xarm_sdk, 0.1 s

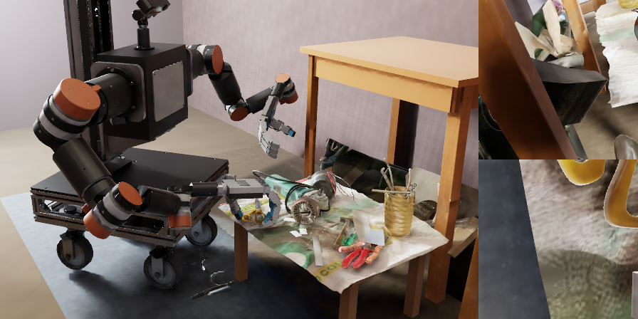R 434 -102 18, 3 -2 -100, -100 -4 -3, 58, tips -99 -52 144, -119 -140 144, -86 -148 140, -48 -145 129. L 399 485 125, 94 3 -33, 2 -100 -2, 145, tips -104 35 147, -157 205 127, -127 222 126, -95 235 127. Camera 991 -1738 854, -32 88 -34, 94 34 0
right.set_servo_cartesian([434.5, -102.0, 17.7, -178.4, -1.0, -87.7])
right.set_gripper_position(345)
right.move_thumb(-99.3, -52.0, 143.8)
right.move_index(-118.7, -139.6, 144.4)
right.move_middle(-85.9, -147.6, 139.6)
right.move_ring(-47.9, -144.6, 129.4)
left.set_servo_cartesian([399.0, 484.5, 125.0, -176.5, -70.7, -2.2])
left.set_gripper_position(847)
left.move_thumb(-104.4, 35.5, 147.2)
left.move_index(-157.0, 204.7, 126.9)
left.move_middle(-126.9, 221.7, 126.2)
left.move_ring(-94.6, 234.5, 126.6)

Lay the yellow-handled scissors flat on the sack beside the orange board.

right.set_servo_cartesian([434.5, -102.0, 17.7, -178.4, -1.1, -87.7])
right.set_gripper_position(509)
right.move_thumb(-98.9, -52.4, 143.6)
right.move_index(-119.0, -140.0, 144.4)
right.move_middle(-91.2, -155.7, 141.1)
right.move_ring(-63.5, -171.3, 138.3)
left.move_middle(-126.9, 221.6, 126.2)
